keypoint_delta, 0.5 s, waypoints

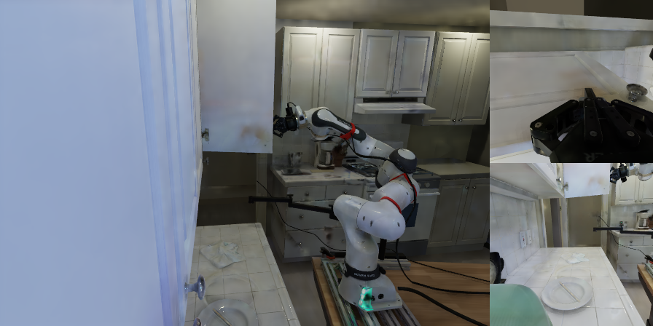R 109 176 1381, -97 25 -5, 25 97 0, 0. Camera 770, 0 25 97, 100 0 0

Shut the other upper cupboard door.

R486502421501507499499498499
